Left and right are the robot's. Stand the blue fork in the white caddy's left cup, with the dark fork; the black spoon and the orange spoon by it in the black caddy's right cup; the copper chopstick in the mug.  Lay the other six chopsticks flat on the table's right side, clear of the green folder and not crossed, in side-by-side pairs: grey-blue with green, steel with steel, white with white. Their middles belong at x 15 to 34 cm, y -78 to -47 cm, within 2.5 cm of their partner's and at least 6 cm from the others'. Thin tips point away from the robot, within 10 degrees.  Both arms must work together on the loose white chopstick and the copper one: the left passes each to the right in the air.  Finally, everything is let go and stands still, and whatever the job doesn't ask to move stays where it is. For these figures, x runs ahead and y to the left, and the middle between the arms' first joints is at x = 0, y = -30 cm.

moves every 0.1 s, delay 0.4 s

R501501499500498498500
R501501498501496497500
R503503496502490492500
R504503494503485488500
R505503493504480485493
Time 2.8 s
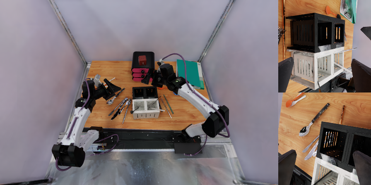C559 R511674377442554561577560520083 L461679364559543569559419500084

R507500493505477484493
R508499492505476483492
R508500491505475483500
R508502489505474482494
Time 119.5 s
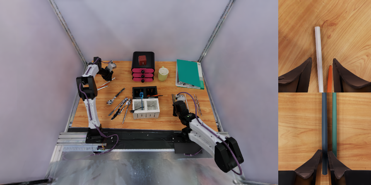C559 R567732351500569572600500500007 L432729427548582532557499418030

hold
L502502505
L503503510
L503508510
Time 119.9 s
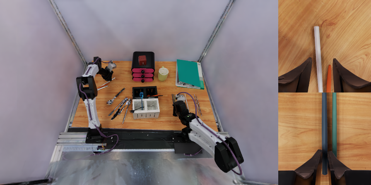C559 R567732351500569572600500500007 L432728427548582531557498418030

L502511505
L501512499
L500511500
L500512500
L500515500
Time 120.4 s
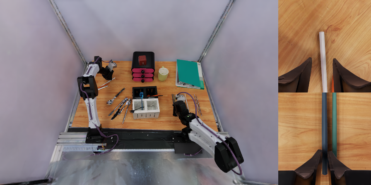C559 R567732351500569572600500500007 L433729430548582532556499417030

L500517498
L500515498
L500512498
L500509499
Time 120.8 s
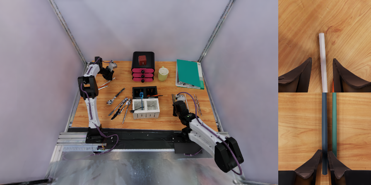C559 R567732351500569572600500500007 L433730430548582532556499417030

L500507499
L500507498
L500508498
L500506498
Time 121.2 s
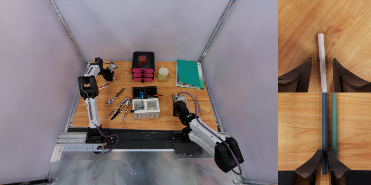C559 R567732350500569572600500500007 L433733430548582531556499417030

L500503500
L500503499
L500503499
L500503498
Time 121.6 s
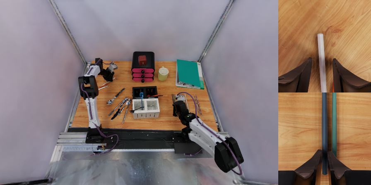C559 R567732350500569572600500500007 L433734430548582531556499417030

R500500500500500500514 L500503498499500500470
R500500500500500500509 L500503498499501500470
R500499500500500500507 L500503497499501500482
R500498500 L500503497499502500494
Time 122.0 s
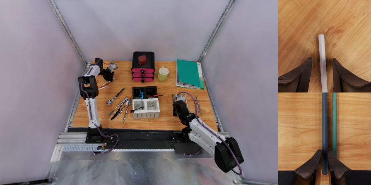C559 R567732351500569572600500500007 L433734430548582532556499417030

R498485502 L500503497499503499494
R497473504499499501500 L501502498500504499494
R492464510497497504500 L504501499500504499494
R488463512495495506500 L507501500500504498494
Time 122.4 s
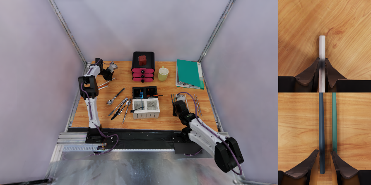C559 R567732351500569572600500500016 L433734430549581532556499417007

R485468511492493507500 L508500501499504498494
R480474511490491507500 L511499504499504498494
R478477511489490508500 L514498507499505498494
R477475513489489509500 L517498508499505499494
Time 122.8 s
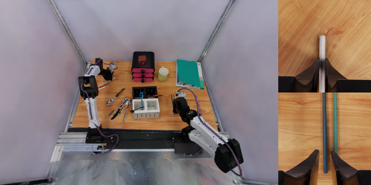C559 R566721354498568574600503500015 L433734430549581532555500416007

R482483507491491507500 L515498505499505499494
R481482507492491508500 L515491503499505499494
R480480508492490508500 L514484502498504499494
R478475513491490510500 L515478504499504500494
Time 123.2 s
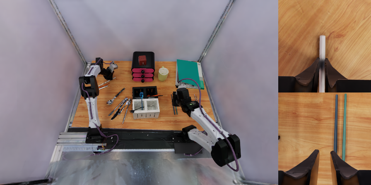C559 R561710361490571569599509504015 L434734432550581531553500415007

R482481510493491508500 L513477503500503500494
R478475512492490510500 L516462495502505500494
R473468515490488512500 L518449487504507500494
R467455525488487514500 L528439473510511498494
